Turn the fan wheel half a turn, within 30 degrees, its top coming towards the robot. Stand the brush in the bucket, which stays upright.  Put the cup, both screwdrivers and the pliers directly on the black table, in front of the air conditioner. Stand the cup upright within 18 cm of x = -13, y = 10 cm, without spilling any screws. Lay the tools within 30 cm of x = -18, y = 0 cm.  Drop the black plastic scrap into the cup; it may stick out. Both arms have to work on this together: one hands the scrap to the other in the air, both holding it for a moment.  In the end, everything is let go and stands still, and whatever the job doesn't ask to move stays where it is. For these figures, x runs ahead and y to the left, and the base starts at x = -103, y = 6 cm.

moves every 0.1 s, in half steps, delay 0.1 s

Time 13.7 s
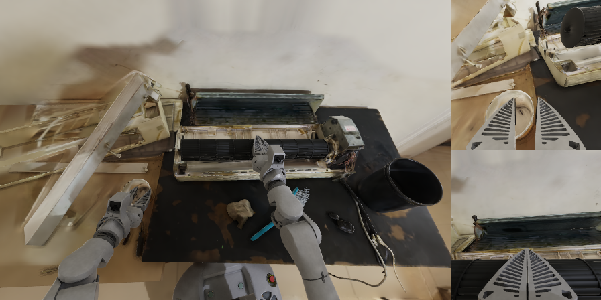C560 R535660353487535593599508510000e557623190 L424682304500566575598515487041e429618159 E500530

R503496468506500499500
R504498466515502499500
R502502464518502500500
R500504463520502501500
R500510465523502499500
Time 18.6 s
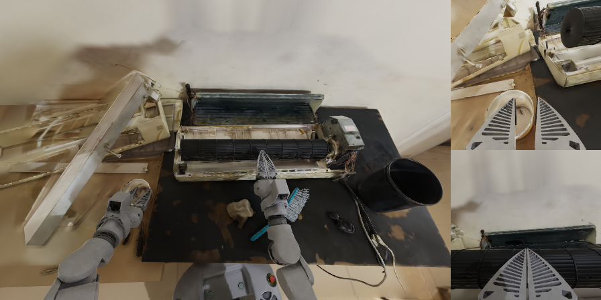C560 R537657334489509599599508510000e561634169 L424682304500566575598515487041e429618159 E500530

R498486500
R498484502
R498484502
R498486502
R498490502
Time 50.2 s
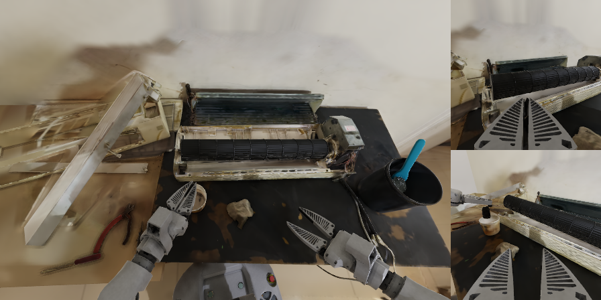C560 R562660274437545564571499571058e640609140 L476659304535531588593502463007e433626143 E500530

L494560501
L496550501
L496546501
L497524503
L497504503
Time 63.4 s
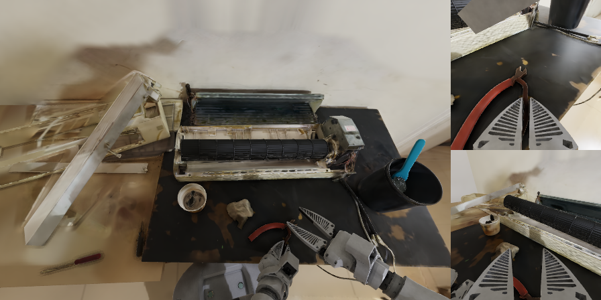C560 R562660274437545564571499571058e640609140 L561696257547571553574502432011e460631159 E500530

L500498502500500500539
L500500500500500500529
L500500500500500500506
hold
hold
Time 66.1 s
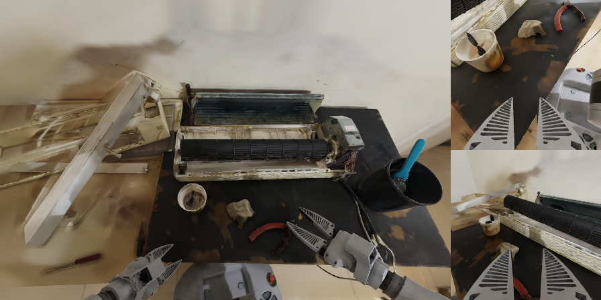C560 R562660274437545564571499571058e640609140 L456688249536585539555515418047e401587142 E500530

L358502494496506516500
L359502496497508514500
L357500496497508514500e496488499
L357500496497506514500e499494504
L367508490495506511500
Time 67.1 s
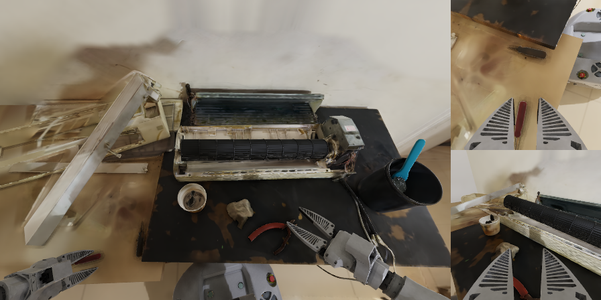C560 R562660274437545564571499571058e640609140 L387691244518594527540518410047e400578147 E500530

L449494507501504504500
L475498502
L495496505
hold
hold
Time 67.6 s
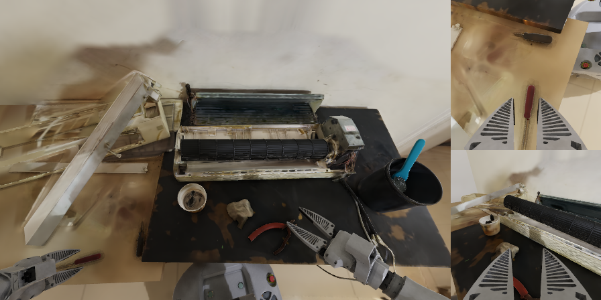C560 R562660274437545564571499571058e640609140 L378690245517595527538519410047e401578152 E500530

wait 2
L505530503
L509558506500502500500
L512564509
L512556511
L508538510
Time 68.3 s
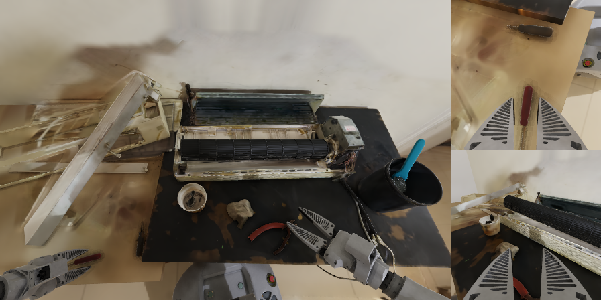C560 R562660274437545563571499571058e640609140 L379700245517595526537519409047e403581157 E500530

L506524508
L503510507
L499504504e502494509
hold
L497496505
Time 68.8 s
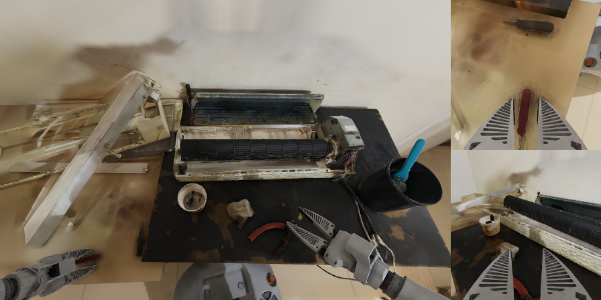C560 R562660274437545564571499571058e640609140 L380705245517595526536519409047e405583161 E500530

L499498504
L499498504
hold
hold
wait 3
L500500500500500500460
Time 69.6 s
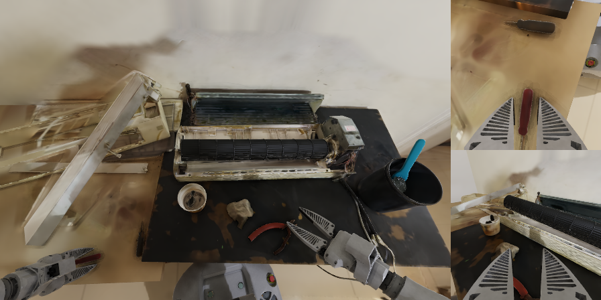C560 R562660274437545564571499571058e640609140 L380705246517595527537519409047e405583161 E500530

L500500500500500500460
L500500500500500500471
L500498500500500500482
L500498500500500500482
L500500500500502500482
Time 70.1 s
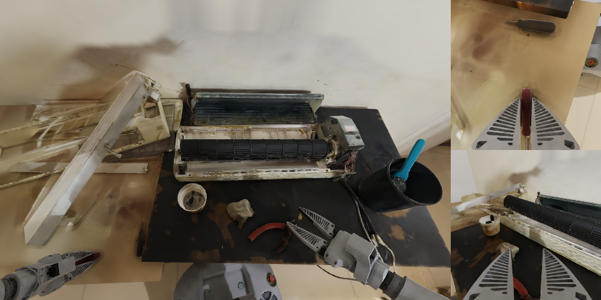C560 R562660274437545564571499571058e640609140 L379705246517595527537519409019e405583161 E500530

hold
hold
hold
hold
L500470498501502496490
L502438498504502493490
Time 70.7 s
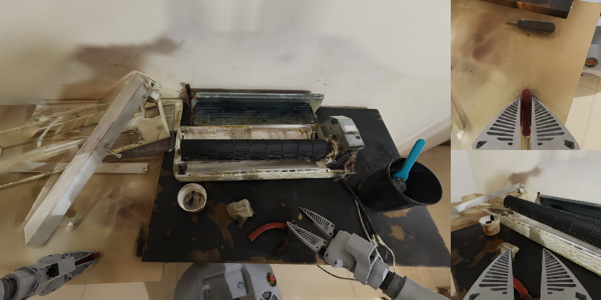C560 R562660274437545564571499571058e640609140 L380704246517595527536519409019e405582160 E500530

L509414504507500489490
L517414498505500489490
L558442499502506492490
L598470502500510498490
L625492500498512500490
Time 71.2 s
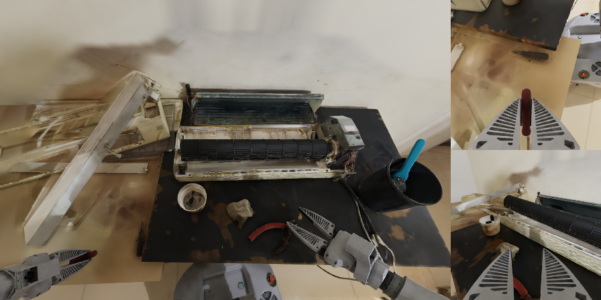C560 R562660274437545564571499571058e640609140 L390686248526592530534520408019e401577152 E500530

L630500499498512500490e493488478
L633502504500512500490e496492491
L629494511502510500490
L631496512500510500490
L634502506500512500490
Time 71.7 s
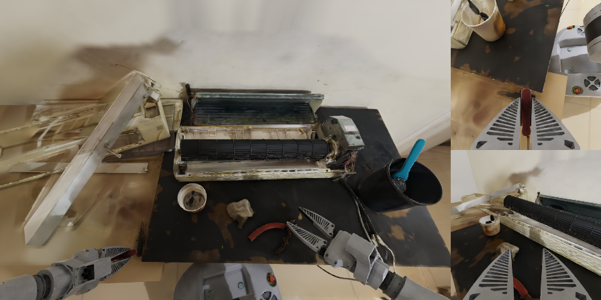C560 R562660274437545564571499571058e640609140 L423685249529592526523520405019e400576148 E500530

L637500511500512500490
L637498513500512500490
L639496513500512498490
L639494513502512498490
L641496512502512498490
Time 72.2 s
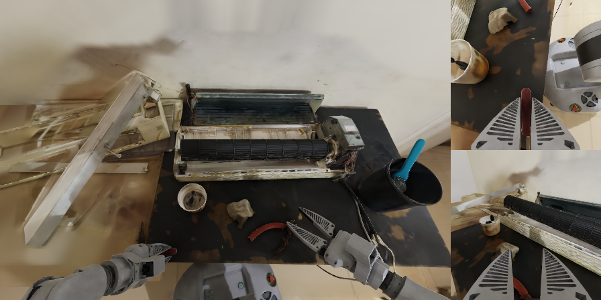C560 R562660274437545564571499571058e640609140 L457686251531592522513519403019e404583157 E500530

L643494512500514498490e539516571
L640494514500514500490e546510578
L638484526504512499490
L626492523504510501490
L611504515502508502490
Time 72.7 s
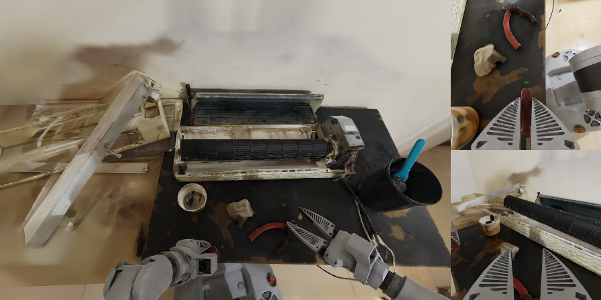C560 R562660274437545564571499571058e640609140 L492686252534592519501519402019e414588172 E500530

L567524511500504510490e554498560
L529540507500498516490e550492552
L507530514502496511490
L503524513
L498516508
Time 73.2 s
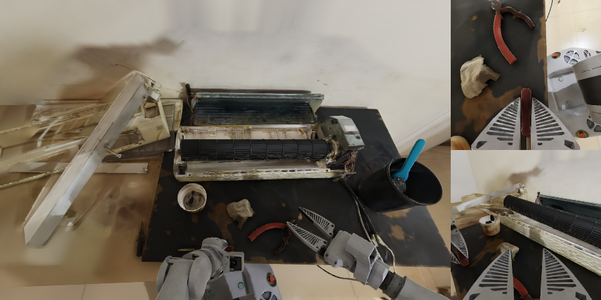C560 R562660274437545564571499571058e640609140 L504694254527595518498519402019e426589184 E500530

L500508500
hold
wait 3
L500502502502500500522
L500502502502500500522
L500500500500500500519
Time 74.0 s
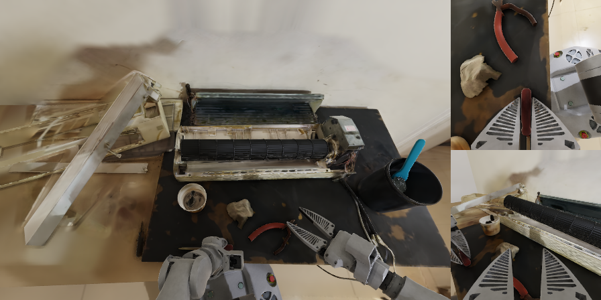C560 R562660274437545564571499571058e640609140 L504695254526595518498520402028e426590184 E500530

hold
hold
hold
hold
L498488498498500498500
L498476498499500496500
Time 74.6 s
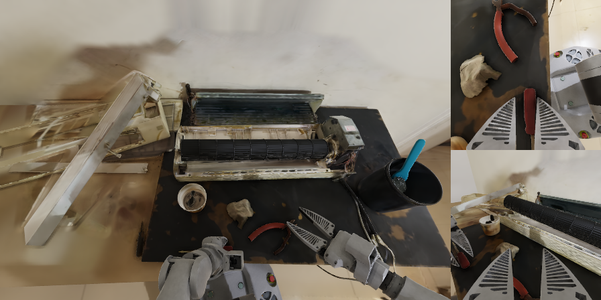C560 R562660274437545564571499571058e640609140 L503695254526595518498519402038e425590183 E500530

L492450500501502488500
L484430496500504484500
L448454496502478482500
L420482498503452478500
L396516486499440479500e438526387
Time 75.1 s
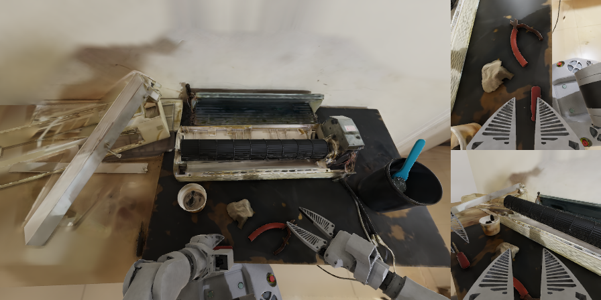C560 R562660274437545564571499571058e640609140 L498681256537590524510522403038e416588174 E500530

L388530476499438479500e449526382
L386532478499440479500
L387538472497440479500
L392540471497440479500
L397542468497442479500
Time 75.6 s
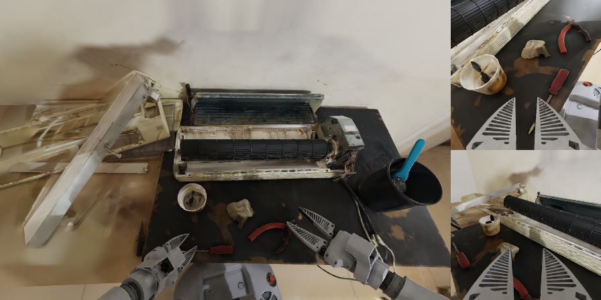C560 R562660274437545564571499571058e640609140 L471681258535580549564518425038e405594146 E500530

L401542467495442476500
L402540469495442476500
L405538474498442475500
L407538477500442475500e547572419
L410534479500442475500e557576431
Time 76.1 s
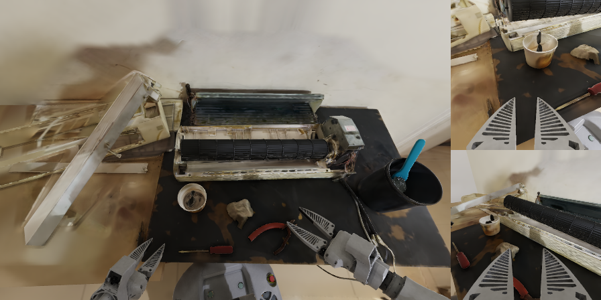C560 R562660274437545564571499571058e640609140 L443684257520572566595503469038e408603123 E500530

L417534479498444473500
L434526485499454477500
L449520488500464484500
L479512493500482492500
L499508494499496496500
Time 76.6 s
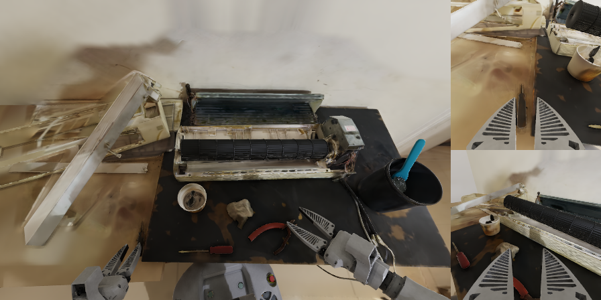C560 R562660274437545564571499571058e640609140 L424688255503569572599486508038e419617112 E500530

L503506497
L503504497
hold
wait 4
L499522514500498500495
L498542528500494500495
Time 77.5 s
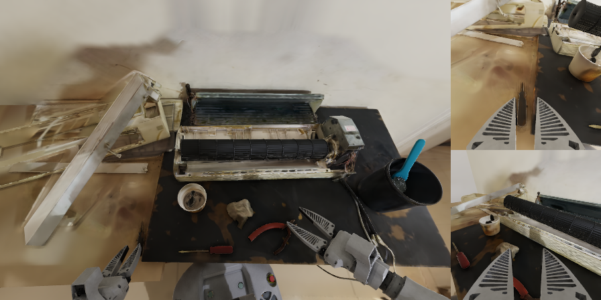C560 R562660274437545564571499571058e640609140 L424690255504570571598485510037e420618112 E500530

L493546539502494500500
L491542541502494500500
L492534537
L500500500500500500500
L500500500500500500500
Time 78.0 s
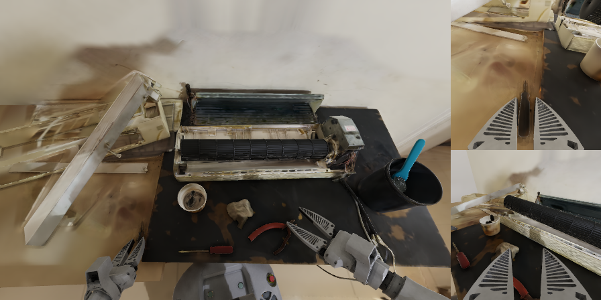C560 R562660274437545563571499571058e640609140 L423699261501570572598485513033e422620118 E500530

L500514498
L497512503
hold
hold
L502472490
L505446477
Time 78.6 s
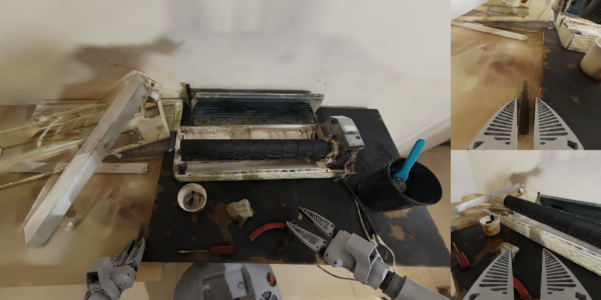C560 R562660274437545563571499571058e640609141 L423699260501570571598485513032e422620118 E500530

L503486497
L501538523
L490544535
L486536536
L500500500500500500500
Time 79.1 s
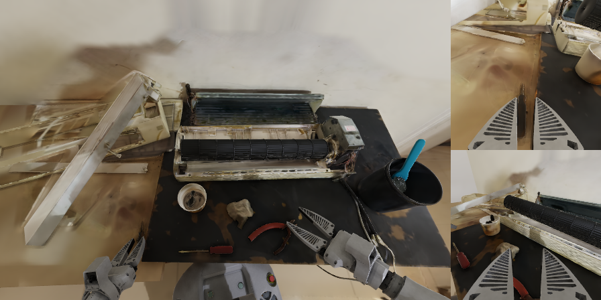C560 R562660274437544563571499571058e640609141 L424698262502570572598485512032e422620118 E500530

L500500500 B500500500
L508492492
L504490493
L501496496
hold
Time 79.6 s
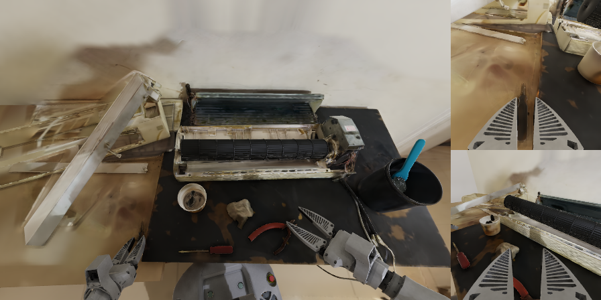C560 R561660274437545563571499571058e640609141 L424698262502569572598484512032e422620118 E500530

L497502497
L499478479499498504500
L503454462
L507492487498498501500
L504540517498496500500
L494546534
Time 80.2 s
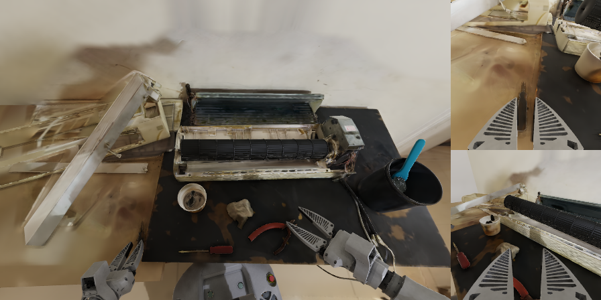C560 R561660274437545563570499571058e640609141 L424696258500570571598486514032e422620116 E500530

L489534537
L496526528
L502518519
L506510510
L509504506
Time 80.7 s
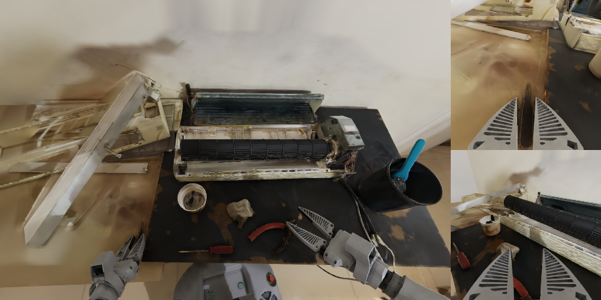C560 R561660274437545563570499571058e640609141 L421703264498570571598487516032e423622122 E500530

L510502502
L510500502
L510500502
L510500502
L510500502
L510500502
L510500502
L510500502
L510500502
L510500502
L510500502
L510500502500502500468
L510500502500502500468
L505500503500500500482
